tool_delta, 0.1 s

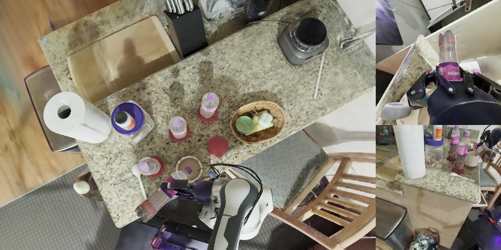R -72 933 -68, -93 36 4, -31 -86 40, 59. Camera 1079, 0 99 16, 100 0 0

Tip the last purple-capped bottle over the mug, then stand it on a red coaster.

R502501502501500499461
